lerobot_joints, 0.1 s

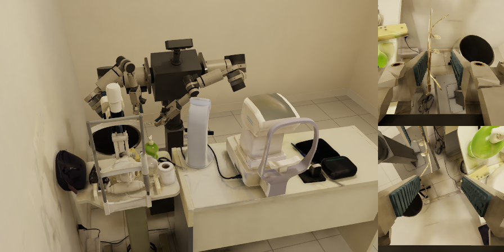R joints -141 -78 36 109 122 -113 -136, 232 -262 223, -5 10 -99, 92 -38 -8, 58. L joints -50 115 18 -75 -151 29 23, 208 -162 140, -24 -68 -70, -97 15 18, 33. Camera 1888 -385 1265, -80 20 -56, 24 97 0
{"right_j1.pos": -140.8, "right_j2.pos": -78.3, "right_j3.pos": 36.2, "right_j4.pos": 109.1, "right_j5.pos": 122.0, "right_j6.pos": -112.9, "right_j7.pos": -136.4, "right_grip.pos": 77, "left_j1.pos": -50.0, "left_j2.pos": 114.6, "left_j3.pos": 17.6, "left_j4.pos": -75.4, "left_j5.pos": -150.9, "left_j6.pos": 29.4, "left_j7.pos": 23.5, "left_grip.pos": 43}

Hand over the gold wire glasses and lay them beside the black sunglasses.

{"right_j1.pos": -148.0, "right_j2.pos": -86.2, "right_j3.pos": 32.9, "right_j4.pos": 105.9, "right_j5.pos": 118.5, "right_j6.pos": -111.9, "right_j7.pos": -142.7, "right_grip.pos": 76, "left_j1.pos": -50.0, "left_j2.pos": 114.6, "left_j3.pos": 17.6, "left_j4.pos": -75.4, "left_j5.pos": -150.9, "left_j6.pos": 29.4, "left_j7.pos": 23.5, "left_grip.pos": 0}
